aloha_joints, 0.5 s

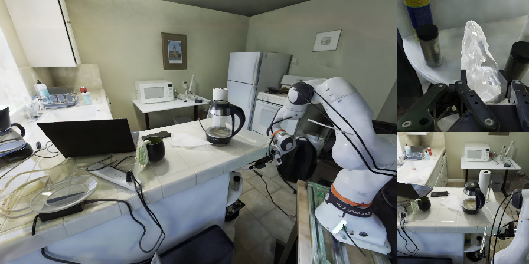R joints -48 50 -10 -114 79 108 16, 420 -294 99, 67 58 -47, 65 -76 -1, 46. Camera 269 674 771, 46 -79 -42, -86 -51 1
[-0.839, 0.880, -0.176, -1.994, 1.377, 1.878, 0.283, 0.52]

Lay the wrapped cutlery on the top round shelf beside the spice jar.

[-0.807, 1.011, -0.116, -1.911, 1.448, 1.926, 0.244, 0.06]
